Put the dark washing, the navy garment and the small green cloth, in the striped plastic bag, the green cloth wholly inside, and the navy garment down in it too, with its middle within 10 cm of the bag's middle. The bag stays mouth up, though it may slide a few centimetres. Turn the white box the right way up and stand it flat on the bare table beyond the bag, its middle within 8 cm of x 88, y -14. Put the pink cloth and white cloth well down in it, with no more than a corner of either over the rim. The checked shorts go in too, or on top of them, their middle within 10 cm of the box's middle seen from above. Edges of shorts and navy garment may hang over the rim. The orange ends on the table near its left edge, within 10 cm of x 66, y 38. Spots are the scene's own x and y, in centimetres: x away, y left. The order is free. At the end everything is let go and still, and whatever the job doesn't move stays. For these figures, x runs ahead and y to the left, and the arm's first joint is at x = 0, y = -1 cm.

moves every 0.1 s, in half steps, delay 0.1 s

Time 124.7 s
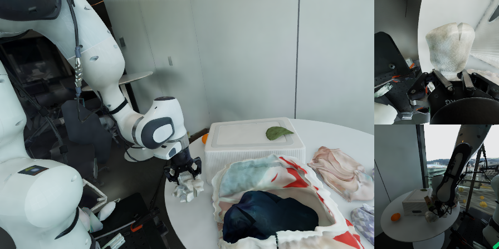C523 R474620387500600500599500515060e427463336

R502546491
R505538488
R507532486
R507524486
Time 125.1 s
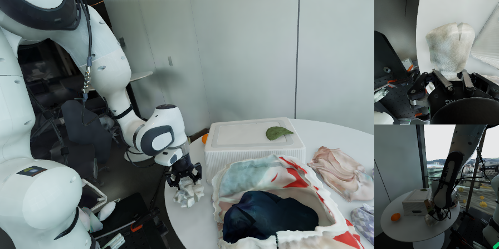C523 R474626388500600499599501516060e429467344

R505522486
R505522486
R502524485
R504520484501502498528
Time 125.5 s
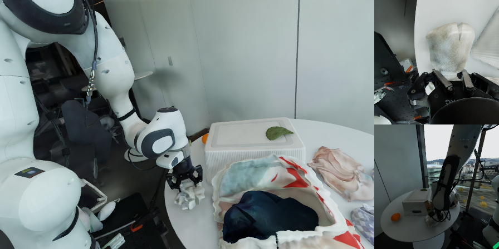C523 R474629388499600499599501516060e431468347

R504514484501502498528
R504508484501502498528
R504504484502502499522
R504502484502502499512
